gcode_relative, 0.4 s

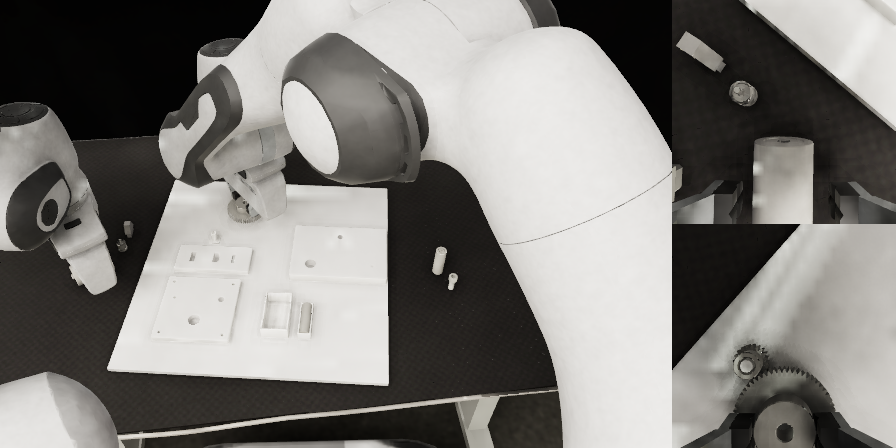R 594 100 36, -1 1 -100, -82 -57 0, 33. L 479 335 26, 0 -1 -100, -85 -53 0, 49. Camera -122 3 726, 69 -5 -73, -7 -100 0

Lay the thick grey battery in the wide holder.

T1 G91 G1 X-0.1 Y0.0 Z-0.9 A0.0 B0.0 C0.0 S0.0
T2 G91 G1 X0.3 Y-0.3 Z-0.3 A0.0 B0.0 C0.0 S50.4
